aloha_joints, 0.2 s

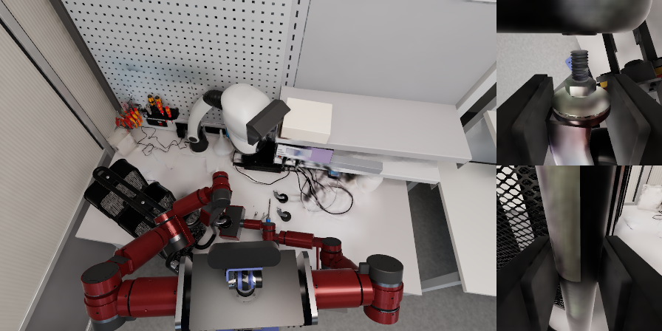R joints 133 -101 -2 55 7 3 -142, 352 147 242, 23 93 -28, 97 -24 0, 23. L joints -137 -117 151 -80 -48 132 -140, 314 126 357, -21 18 -96, 78 -57 -27, 29. Camera -95 -1 1496, 51 -2 -86, -4 -100 0
[-2.384, -2.035, 2.634, -1.388, -0.829, 2.302, -2.451, 0.38, 2.314, -1.761, -0.034, 0.953, 0.128, 0.061, -2.479, 0.30]

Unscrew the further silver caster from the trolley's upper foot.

[-2.394, -2.043, 2.625, -1.387, -0.838, 2.315, -2.458, 0.25, 2.314, -1.761, -0.035, 0.953, 0.128, 0.061, -2.478, 0.70]
